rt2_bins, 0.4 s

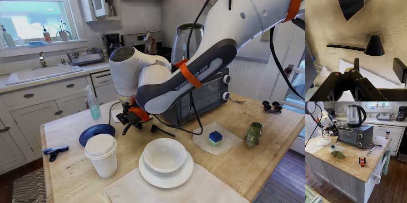R 780 214 40, 36 -23 -90, 4 97 -24, 57. Camera 300 484 418, 70 -54 -47, -64 -77 -5

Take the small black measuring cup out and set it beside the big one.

0 127 131 160 128 128 128 91
